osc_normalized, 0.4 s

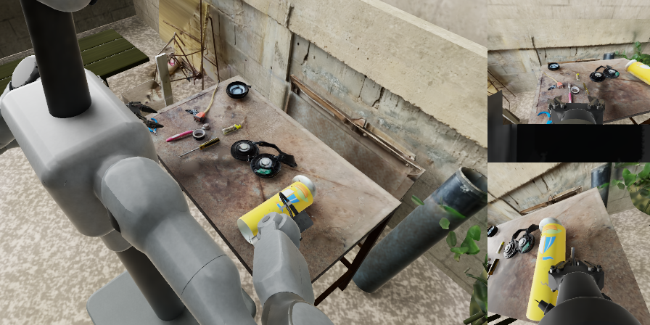R 381 -280 27, 52 26 -81, -7 -94 -34, 11. L 295 328 134, 78 -23 -58, -28 -96 0, 89. Camera -75 -571 926, 44 50 -75, 75 -66 0

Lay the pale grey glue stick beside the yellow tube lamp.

[-0.006, 0.003, -0.044, 0.000, 0.003, -0.003, 1.00, 0.000, 0.000, 0.000, 0.000, 0.000, 0.000, -1.00]
